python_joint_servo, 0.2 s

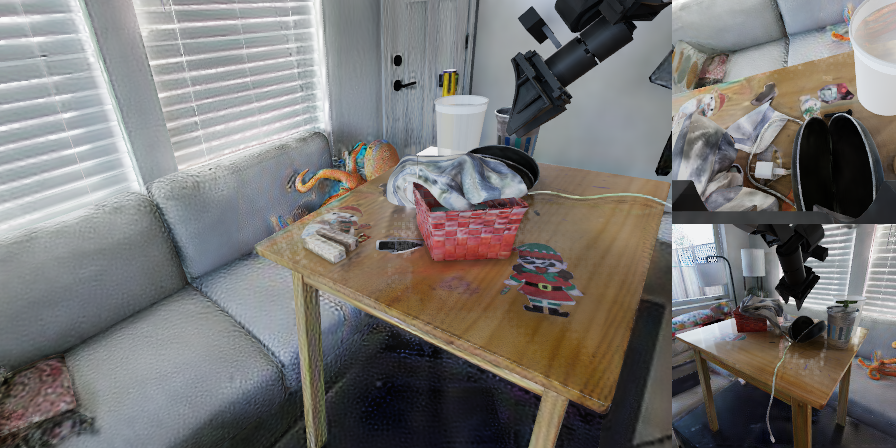R joints -17 116 98 -33 -32 -8, 494 -58 126, 66 36 -66, 18 -93 -33, 49. Camera 143 600 328, 72 -52 -47, -61 -79 -7
arm.servo_j([-0.290, 2.017, 1.706, -0.581, -0.563, -0.135])
arm.gripper.move(0.049)

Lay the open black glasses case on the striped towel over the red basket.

arm.servo_j([-0.301, 2.084, 1.748, -0.602, -0.616, -0.144])
